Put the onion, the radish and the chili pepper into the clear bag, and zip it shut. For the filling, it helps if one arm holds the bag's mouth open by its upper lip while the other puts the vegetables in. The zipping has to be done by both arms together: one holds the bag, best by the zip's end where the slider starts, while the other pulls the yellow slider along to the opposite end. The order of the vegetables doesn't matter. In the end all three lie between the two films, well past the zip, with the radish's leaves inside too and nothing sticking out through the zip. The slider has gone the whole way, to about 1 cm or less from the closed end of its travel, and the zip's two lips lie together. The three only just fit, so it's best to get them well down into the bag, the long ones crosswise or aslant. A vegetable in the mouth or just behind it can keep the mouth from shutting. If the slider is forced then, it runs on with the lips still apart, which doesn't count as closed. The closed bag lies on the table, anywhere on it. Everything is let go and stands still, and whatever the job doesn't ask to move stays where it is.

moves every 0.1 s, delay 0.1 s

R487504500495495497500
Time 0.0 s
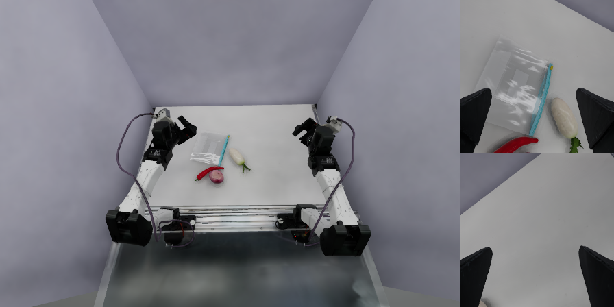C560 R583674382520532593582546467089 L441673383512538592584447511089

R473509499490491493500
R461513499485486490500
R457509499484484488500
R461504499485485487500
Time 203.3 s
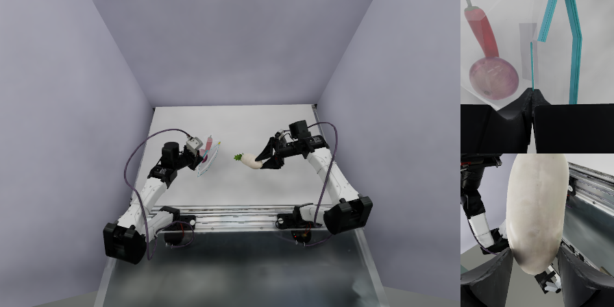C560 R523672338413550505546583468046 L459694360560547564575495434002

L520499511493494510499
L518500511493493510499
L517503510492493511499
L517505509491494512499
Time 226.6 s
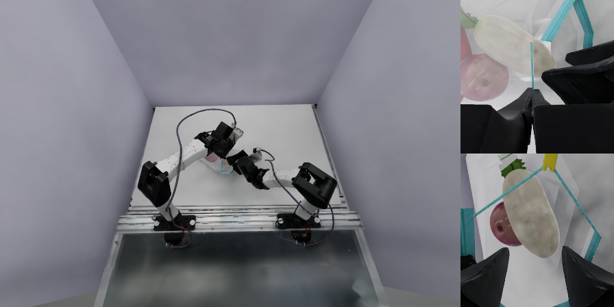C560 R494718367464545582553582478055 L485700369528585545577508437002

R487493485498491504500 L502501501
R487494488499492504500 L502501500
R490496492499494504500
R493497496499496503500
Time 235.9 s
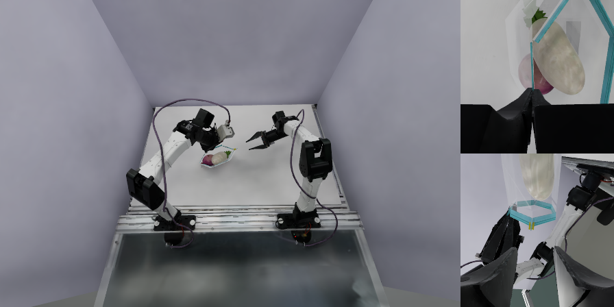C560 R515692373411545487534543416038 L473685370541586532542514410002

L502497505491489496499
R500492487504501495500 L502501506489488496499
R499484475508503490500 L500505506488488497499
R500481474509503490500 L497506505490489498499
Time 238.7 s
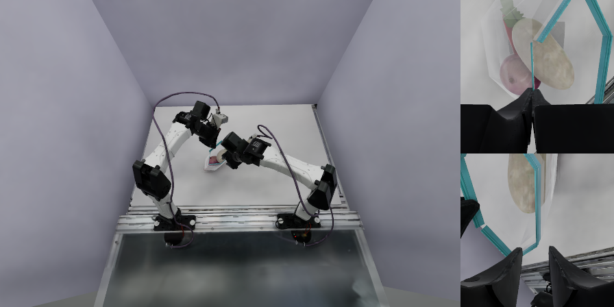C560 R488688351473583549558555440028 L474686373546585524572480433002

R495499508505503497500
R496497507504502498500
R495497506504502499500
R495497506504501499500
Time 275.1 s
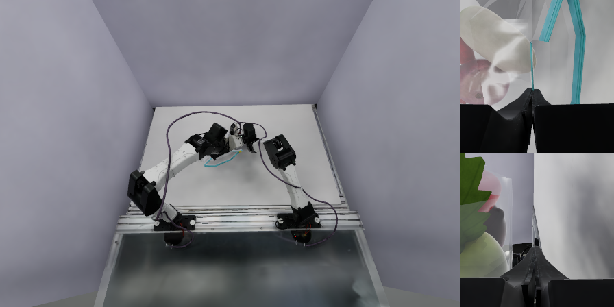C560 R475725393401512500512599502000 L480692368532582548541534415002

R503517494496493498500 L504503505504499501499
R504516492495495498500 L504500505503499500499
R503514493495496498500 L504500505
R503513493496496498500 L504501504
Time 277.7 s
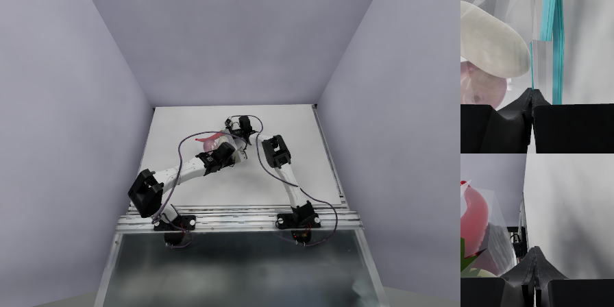C560 R473727399402513485511598515000 L482707366523575563537553424002

R500507498501494500500 L500505503513501503499
R501508497500495499500 L500504503510502503499
R501508497499496499500 L500504503509501503499
R500508497499496499500 L500505503508502503499
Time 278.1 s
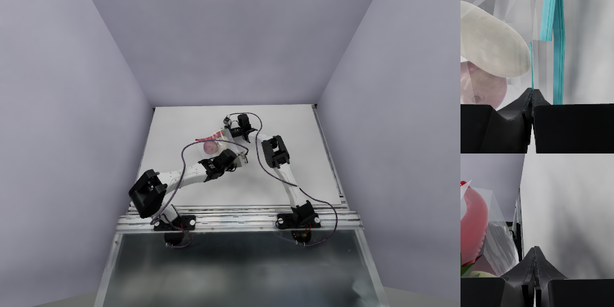C560 R472726401402513482509597521000 L482711365521568570536561430002

R500509497499496499500 L500507502508502503499
R501510496499496499500 L499509502507502504499
R501510496499496499500 L499510501507502504499
R501509495498497499500 L499508501506502504499
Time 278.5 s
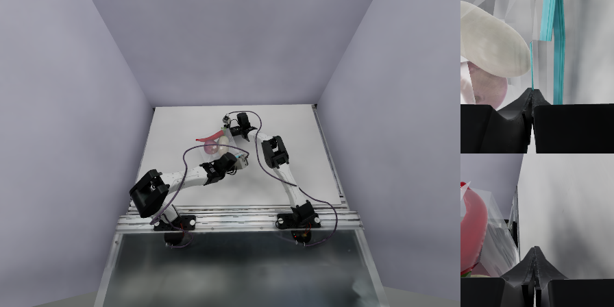C560 R472726401403513481508596525000 L483713365520564574535566434002

R501508495497497499500 L499505501504502503499
R501508495496497499500 L499502501502501503499
R501507495496497499500 L499501501502501503499
R501508494496498499500 L499501501501501503499
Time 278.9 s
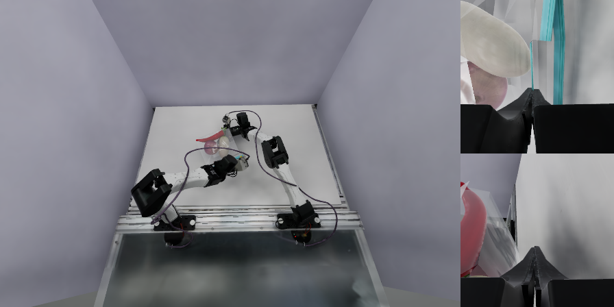C560 R472727402403514480508596527000 L483714365520562576535568435002

R501507495496499499500 L498500501501501502499
R500504496 L498499501
R500504497 L498499501
R500504497 L498500501
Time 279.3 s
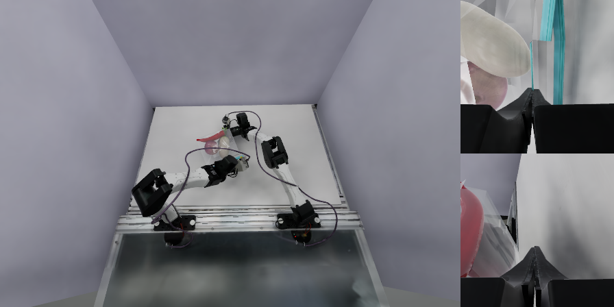C560 R472727401403514478508596525000 L483714365520562576533569435002

R500504497 L497500500
R500504498 L497500500
R500504498 L498500500
L498499500
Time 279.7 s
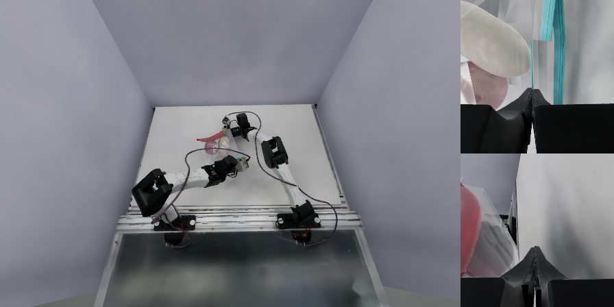C560 R472728400403514478508597524000 L483714365520562576532569435002

L498499500
L498499500
L498500500
L498499500
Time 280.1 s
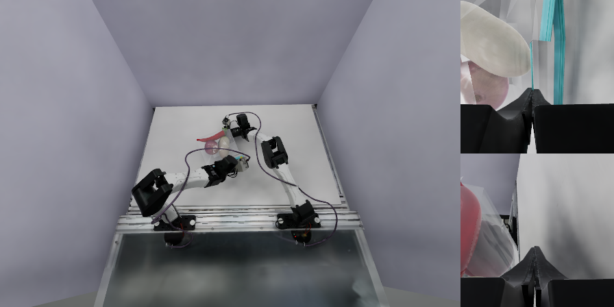C560 R472729400404514478509597523000 L483714365520562576532569435002

L498499500
L498502500505500503499
L498505500510500505499
L499507501515500507499
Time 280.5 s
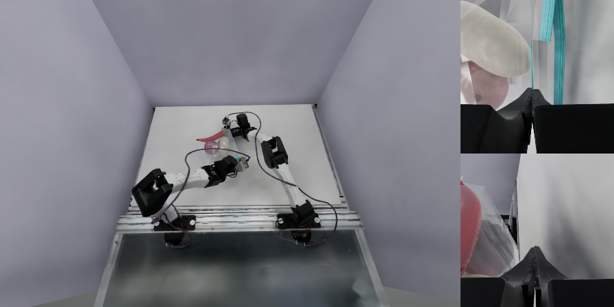C560 R472728400403514478509597523000 L482715365519561577532571437002

L502507502517501508499
L504506504519500508499
L504505505519500507499
L505499506515500504499
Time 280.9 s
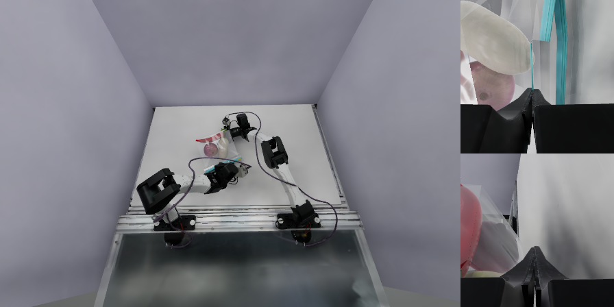C560 R472728400403514478508597523000 L481719364515551585524581447002

L505498506516500504499
L505496506517500504499
L505498504514500503499
L505498502509501502499
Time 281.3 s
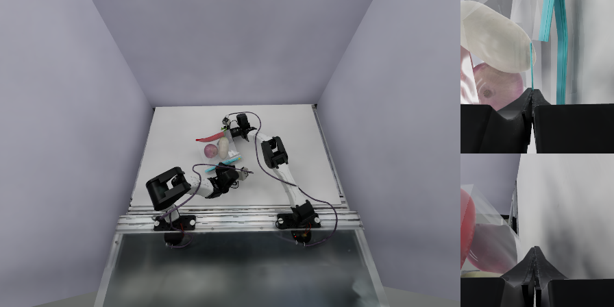C560 R472728400403514478508597523000 L482721364512540591519589458002

L505493503506501499499
L506494502504501499499
L505497501
L504500500
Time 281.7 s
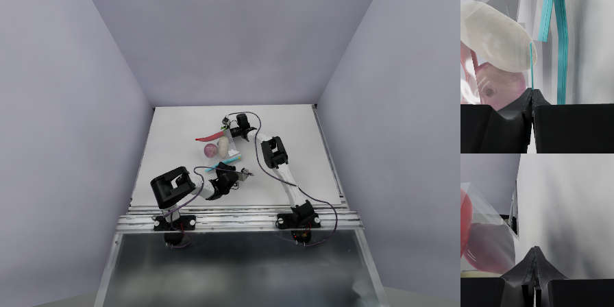C560 R472728400403514478508597523000 L482720365511534593519591464002

L504501500
L504502499
L503502499
L503502499
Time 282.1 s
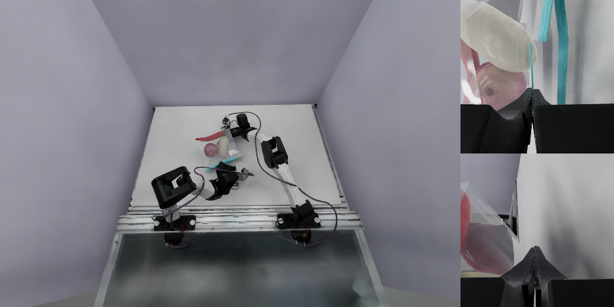C560 R472728400403514478508597523000 L482720365511533594518592465002

L502501500
L502501500
hold
hold
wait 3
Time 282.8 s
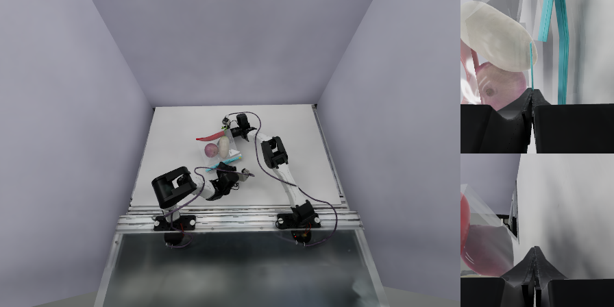C560 R472728400403514478508597523000 L483720365512533593518592465002

hold
hold
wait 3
L501500498498499499499
L502500495497499498499
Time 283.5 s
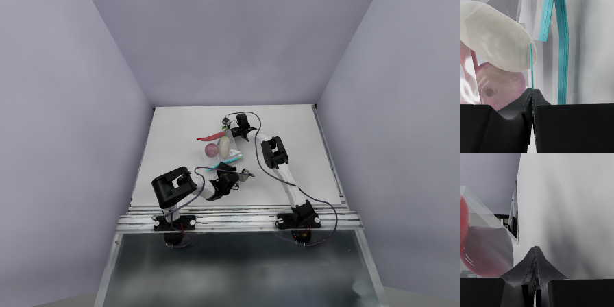C560 R472728400403514478508597523000 L483720365512534593517592464002

L503500493496500498499
L503499491496499497499
L502495492496499496499
L501491494496498495499
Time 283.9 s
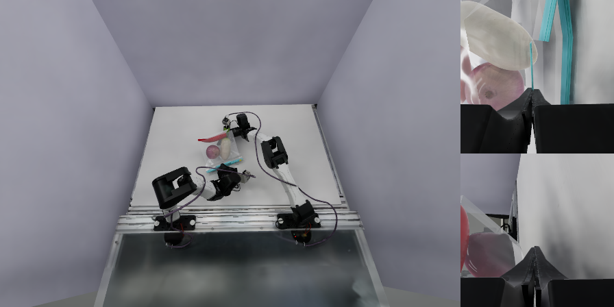C560 R472728400403514478508597523000 L484722363513538592516590460002

L500487496497498495499
L499486497497498495499
L498487497497498495499
L498487497496498495499
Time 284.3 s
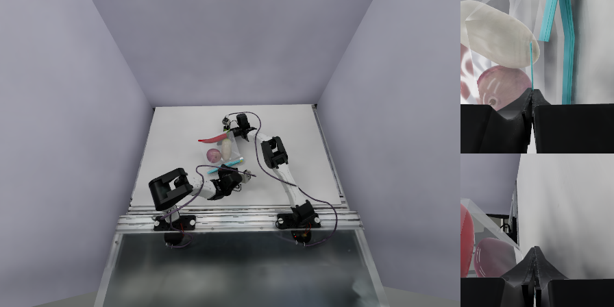C560 R472728400403514478508597523000 L485720362514541590518588457002

L498487497496498495499
L498487497496498496499
L498489498498498496499
L497492499499498497499
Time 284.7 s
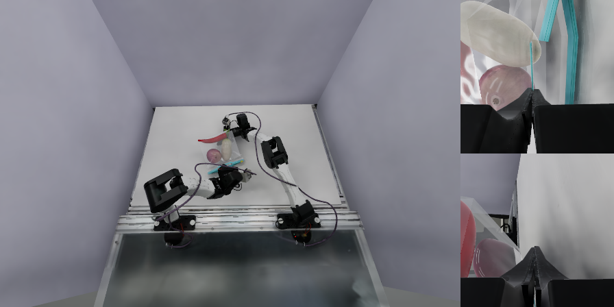C560 R472728400403514478508597523000 L486718361514545588520586453002

L497493500500498497499
L497493500500498497499
L497492501501498497499
L497491501501498497499
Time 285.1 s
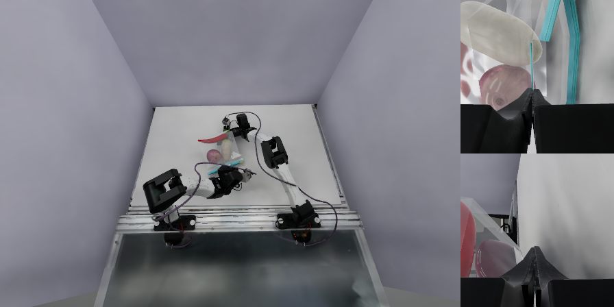C560 R472728400403514478508597523000 L485718360514546588520585452002

L498491501501498497499
L498493501
L498497501
L498500501
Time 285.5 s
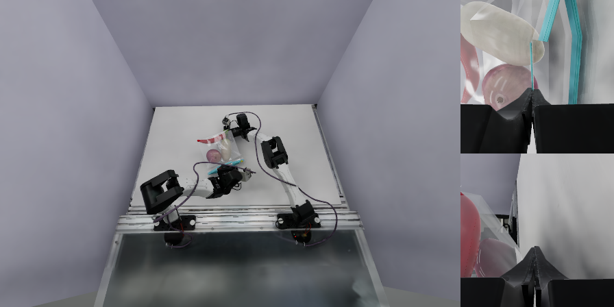C560 R472728400403514478508597523000 L485716360515545588523585452002

L498501501
L498500501
hold
L500500499502500502499
L501499496504500503499
L502499494506500503499
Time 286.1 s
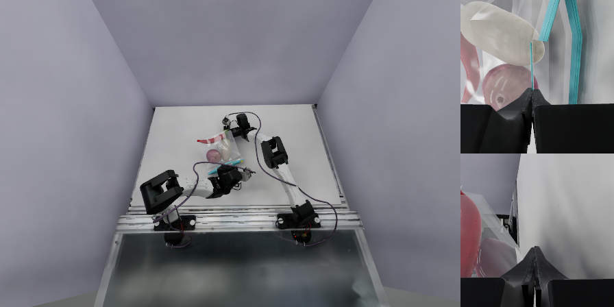C560 R472728400404514478508597523000 L485716360515545588524585453002

L503499493507500504499
L503500493506500503499
L501502494505500504499
L500504495504501505499
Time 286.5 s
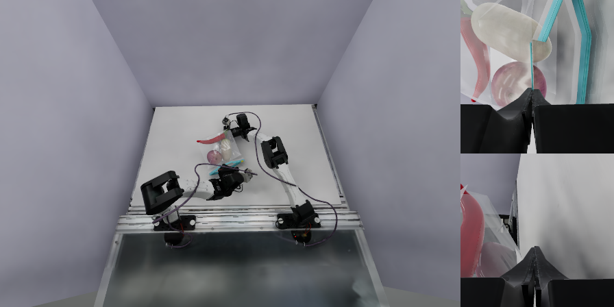C560 R472728400404514478508597523000 L486714359514540591524587458002

L500504495503501505499
L500505494503501505499
L500505493502501505499
L500506495502501505499
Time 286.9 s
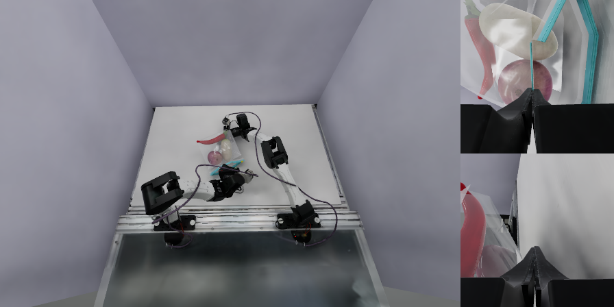C560 R472728400404514478508597523000 L487712358513537592524589461002

L499507496501501505499
L498508498501501505499
L498508498501501505499
L498508498500502505499
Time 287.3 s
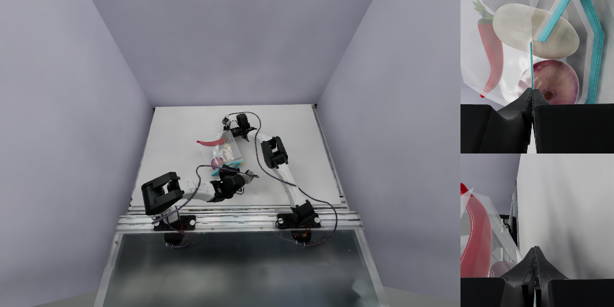C560 R472728400404514478508597523000 L487712357513536592524589462002

L499509498500502504499
L499508498500502504499
L499507498500501503499
L499505498
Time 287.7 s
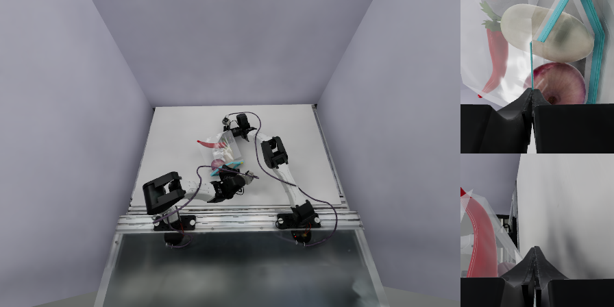C560 R472728400403514478508597523000 L487713357512536592521590462002

L499503499
L499502499
L499502499
L499502499
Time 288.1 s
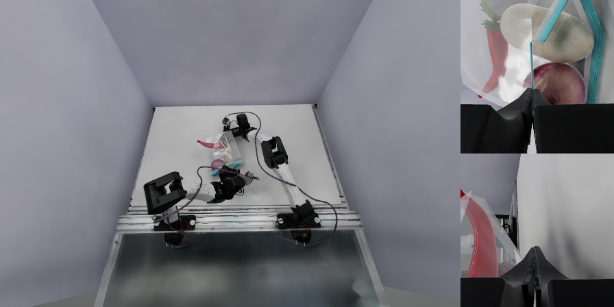C560 R472728400403514478508597523000 L487713357512536593520590462002

L499502499
L499502499
L499502499
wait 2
L500500499
L500499499498500500499
L500498499
L500497499497500499499
L501495500497501499499
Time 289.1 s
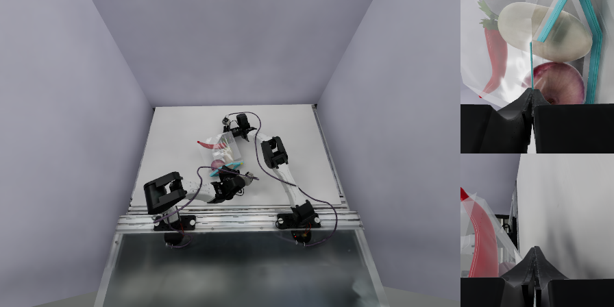C560 R472728400403514478508597523000 L487714356512537592519590462002

L502493500496501498499
L503491500496501497499
L503490501496501497499
L504489502497500496499
